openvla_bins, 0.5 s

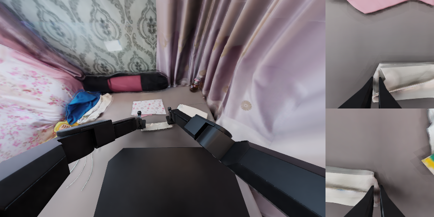R 76 126 788, -5 54 84, 96 -20 18, 9. L -175 152 771, 6 37 93, 100 -7 -4, 9. Base. Camera 757, -1 -53 -85

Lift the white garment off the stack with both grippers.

126 121 116 128 129 131 0 129 123 117 129 126 128 0 128 128 128
